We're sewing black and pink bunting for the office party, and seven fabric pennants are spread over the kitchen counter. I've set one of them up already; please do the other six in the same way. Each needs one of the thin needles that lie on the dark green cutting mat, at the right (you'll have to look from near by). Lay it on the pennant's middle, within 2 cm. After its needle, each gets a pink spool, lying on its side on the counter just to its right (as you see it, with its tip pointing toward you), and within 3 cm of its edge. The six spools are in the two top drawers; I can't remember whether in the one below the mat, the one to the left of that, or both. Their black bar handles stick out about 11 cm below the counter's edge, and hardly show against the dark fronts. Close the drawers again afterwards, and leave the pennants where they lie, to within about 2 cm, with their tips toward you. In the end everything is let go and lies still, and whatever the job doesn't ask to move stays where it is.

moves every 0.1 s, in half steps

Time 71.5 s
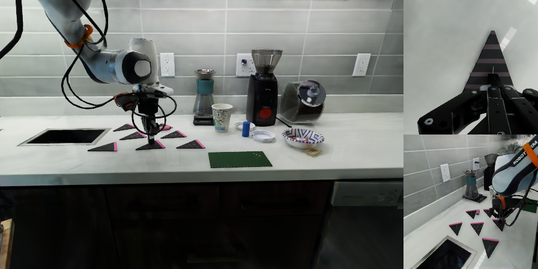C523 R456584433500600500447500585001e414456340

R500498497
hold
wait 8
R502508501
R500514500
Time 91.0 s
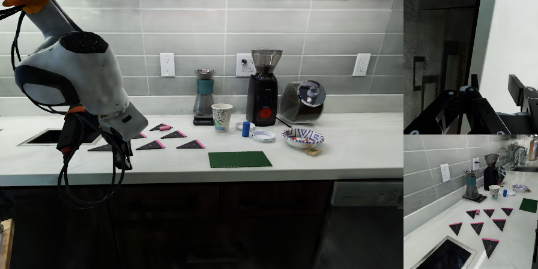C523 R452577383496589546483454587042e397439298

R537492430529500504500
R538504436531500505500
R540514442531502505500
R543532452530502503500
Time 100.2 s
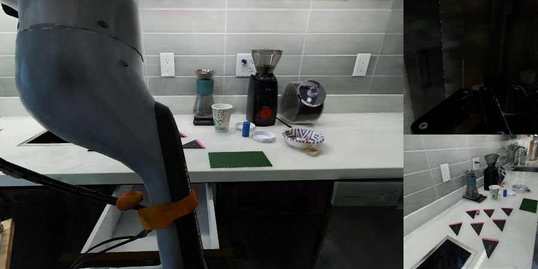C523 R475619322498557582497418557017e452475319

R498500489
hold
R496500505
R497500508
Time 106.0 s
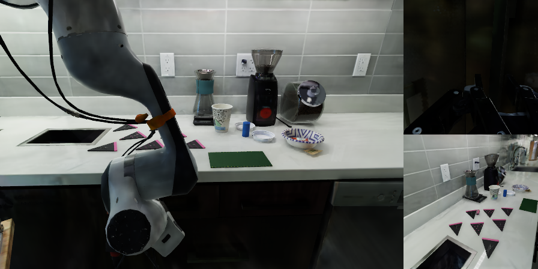C523 R472620384497559581497419559038e435469339

R510468436504502501508
R517458413
R539448407507502500500
R558444411507504500500
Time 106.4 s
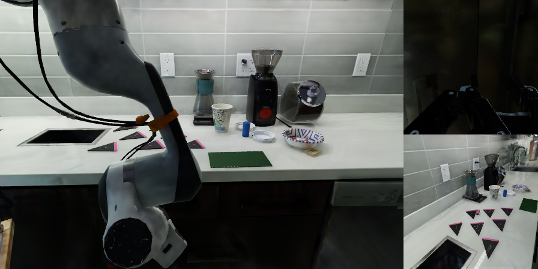C523 R475619374496560580497420560042e436468336

R576444437510504500500
R589450461510504500500
R596458481509502502500
R600468492508500503500
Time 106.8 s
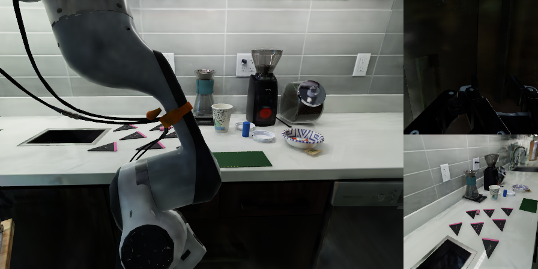C523 R486614369498560580497420559042e439467332

R604476494508498503500
R604484490506498502500
R605492486505498504500
R605494483505498504500
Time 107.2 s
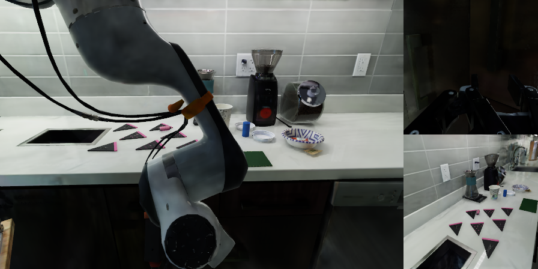C523 R501611371499559581497419559042e442469331

R605494483505498504500
R605494483505498504500
R605496483505498504500
R606496481505498504500
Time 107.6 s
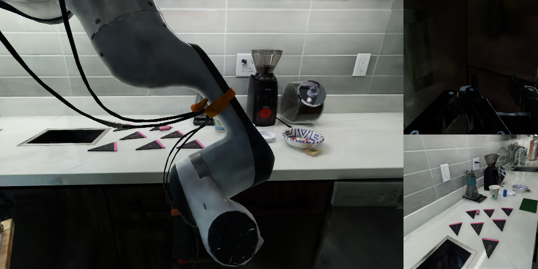C523 R516610372500559581497419559042e446474331

R606496481504496505500
R604496480504496505500
R604496480504496505500
R603498479504496505500
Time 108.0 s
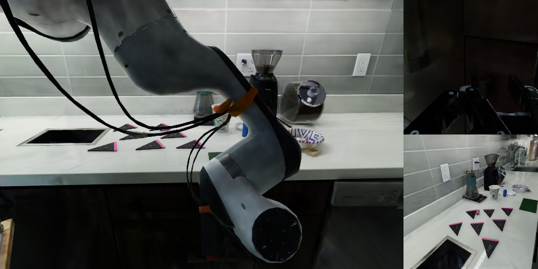C523 R530608373500558581498419558042e451481331

R601500480504496505500
R603502482502494504500
R601506488502494504500
R599512494502494504500
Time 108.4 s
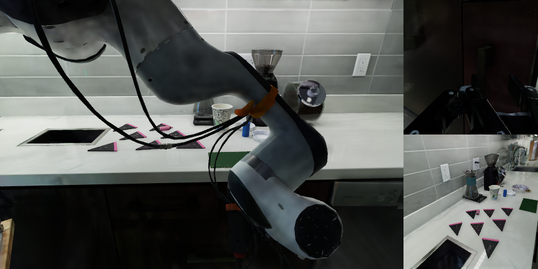C523 R545608374501558581498419558042e456489330

R589520501502494504500
R575526506502494507500
R561526505502492507500
R542522496501492506500
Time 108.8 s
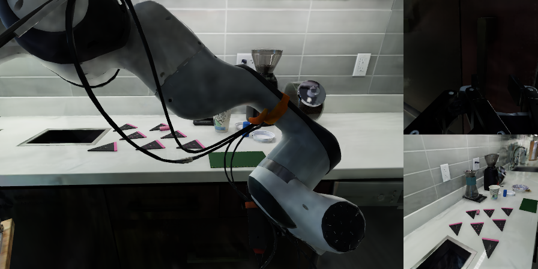C523 R556610379500558582498418558042e460499329

R533518492502494504500
R527514490502494504500
R526512489502494504500
R524512488502494504500
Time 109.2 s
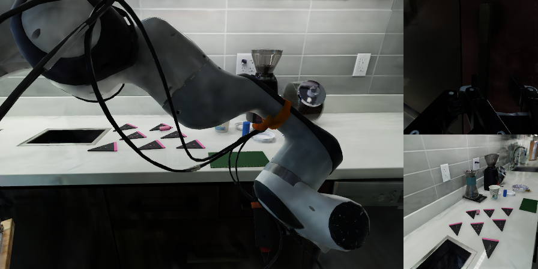C523 R559612382500558582498418558042e461504329

R521512485502494504500
R519512484502496504500
R517510483500496503500
R517510483
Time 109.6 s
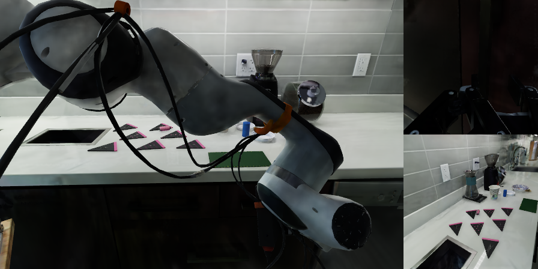C523 R561614384500557582498418557042e462508328

R514508481
R512506477
R509504474
R507504470
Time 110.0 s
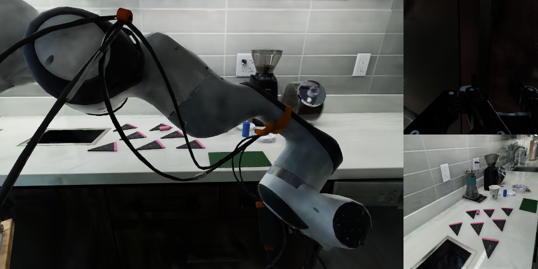C523 R562614385499557582498418557042e463510328

R507502470
R507502470
R505502474
R499500484
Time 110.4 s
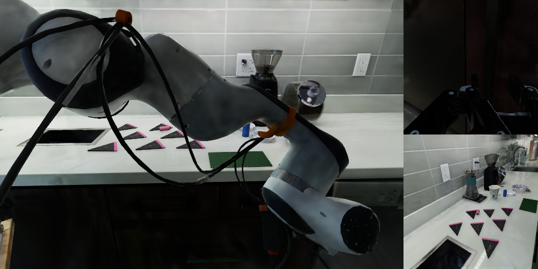C523 R563615381499558582498418558042e463510327

R496500495
R496500502
R495500506
R496500505
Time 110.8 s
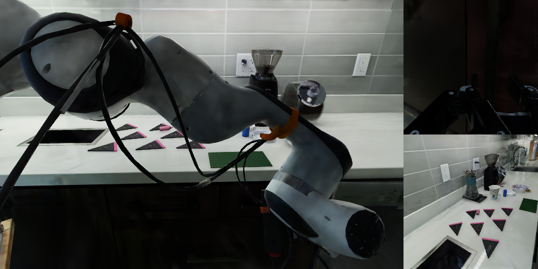C523 R563615381498557582498418557042e464511326

hold
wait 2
R497512518
R498526536
R498530540
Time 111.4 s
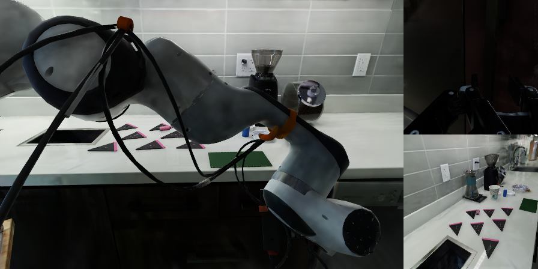C523 R562616384496557582498418557042e464512326

R503530537
R509522522
R513512510
R516504502
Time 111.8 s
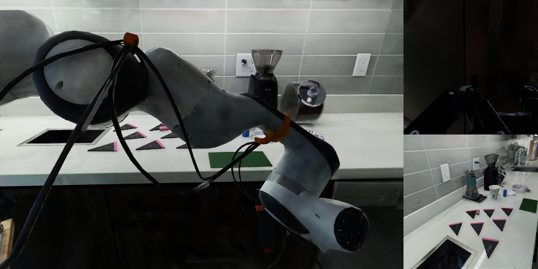C523 R561619387495557582498418557042e464515327

R516502499
R514502498500504497460
R514504498500504497460
R511504498500504500461
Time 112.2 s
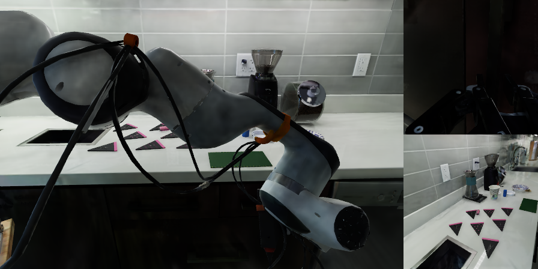C523 R562619387496557582498418557025e464515327

R507502500500504500471
R504500501501502498480
R504500501501502498484
R504500501501502498484
R504500501501502498484
R504500501
R504500501
R504500501
R504500501
R506500489
R505500476
R505500449
R507500420
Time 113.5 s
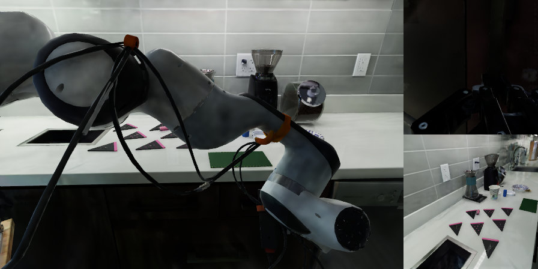C523 R562619386496557582498418557017e464516327

R508500392
R508500372
R508500362
R509500360495502496490
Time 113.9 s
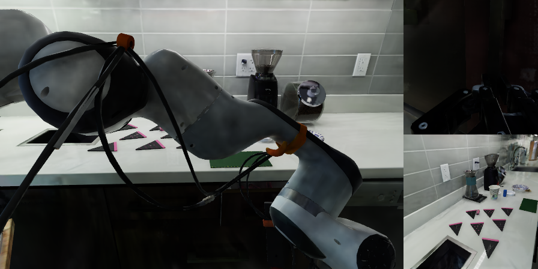C523 R562619374495555584499416555017e466515321

R508500362494502495490
R508500364494502495490
R507500369492504494490
R508500372492504494490
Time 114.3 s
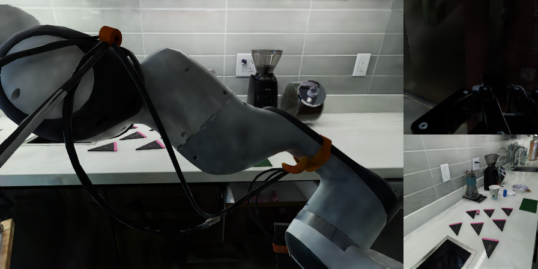C523 R563619359495554584499416554017e468515314

R509500373492504494490
R508500374492502494490
R508500372492502494490
R508500372494502495490
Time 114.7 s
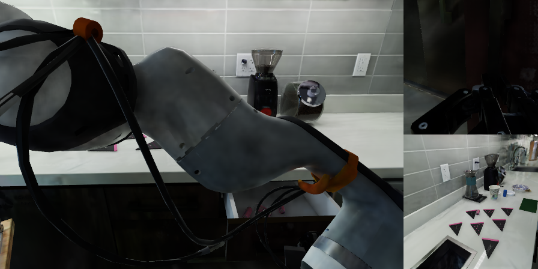C523 R564619346495555584499416555017e469515309

R508500374494502495490
R507500376494500495490
R507500396494500495490
R506500415495498496490
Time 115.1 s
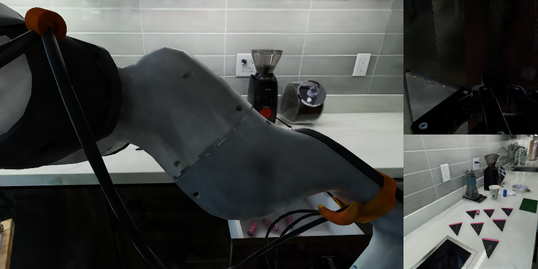C523 R564619329498555583500417555017e470515301

R504500444495496496490
R504500468495496496490
R504500478495496496525
R504500478495496496525
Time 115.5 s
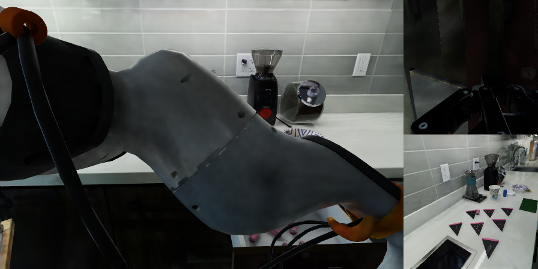C523 R565619325498556583500417556021e470515298

R503490465495496496525
R499482457497496498517
R495466446495488496508
R491450438492482494500
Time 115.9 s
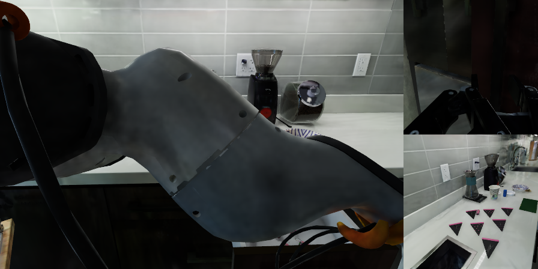C523 R567618320500557582499418557042e470516297

R486434448487468488494
R485422457483458483494
R483412473481452479494
R482408484479450477500
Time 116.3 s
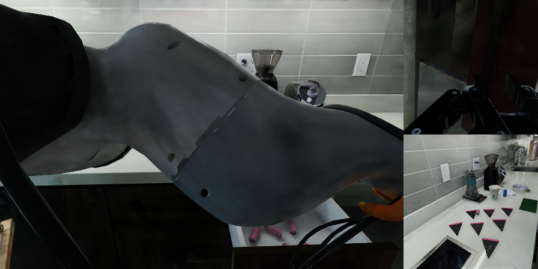C523 R567608313492565576482424563036e469513295

R479408492479448477500
R477410498477448478500
R474416508477448478500
R474418515478448479500
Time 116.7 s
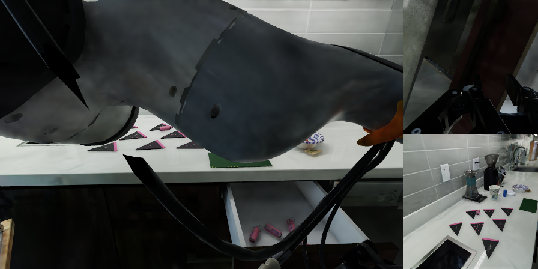C523 R568596313484575564458436565036e469507298

R472432534478448479500
R471444546478448479500
R470462555478450479500
R472478559477450478500
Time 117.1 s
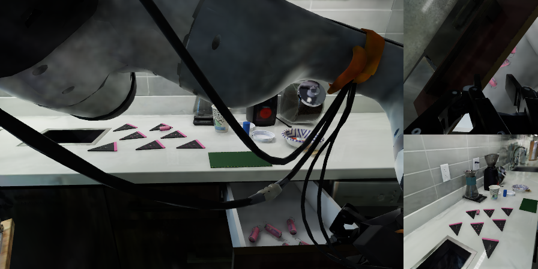C523 R567589323480584551437449559036e467501307

R470490560477452478500
R469494559477452478500
R467494555478452479500
R466490552479452477500
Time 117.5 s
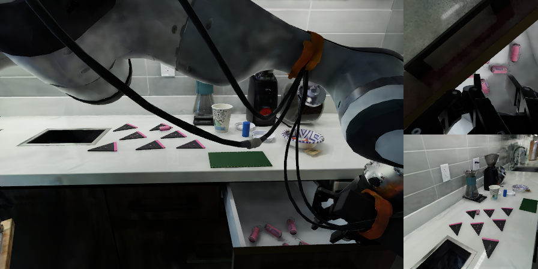C523 R567590335480592535419465547036e464498318

R468488551479452477500
R468488551478452479500
R465488551478452479500
R468488551478452479500
